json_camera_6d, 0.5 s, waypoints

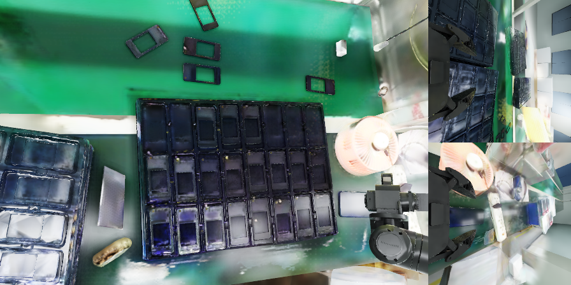R 491 167 941, 45 16 88, -3 99 -16, 92. L -579 94 451, -22 -71 67, 94 3 34, 92. Camera 845, 33 -16 -93
{"right": {"position": [0.491, 0.167, 0.941], "rotation": [0.890, -0.050, -0.453, -0.028, 0.986, -0.165], "gripper": 0.092}, "left": {"position": [-0.579, 0.094, 0.451], "rotation": [0.259, -0.702, -0.663, 0.941, 0.030, 0.336], "gripper": 0.092}}

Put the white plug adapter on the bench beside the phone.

{"right": {"position": [0.536, -0.006, 0.951], "rotation": [0.799, -0.068, -0.597, 0.207, 0.964, 0.167], "gripper": 0.092}, "left": {"position": [-0.579, 0.094, 0.451], "rotation": [0.259, -0.702, -0.663, 0.941, 0.030, 0.336], "gripper": 0.092}}
